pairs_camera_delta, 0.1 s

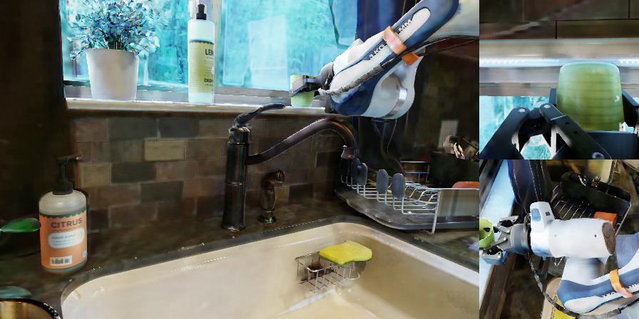R 177 -187 924, -46 13 88, -89 2 -46, 67. Camera 296, 6 -98 -19

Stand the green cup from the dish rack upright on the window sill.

position x=-4 y=+1 z=-1 rotation rx=+0.3 ry=-0.3 rz=-0.5 grip=-40
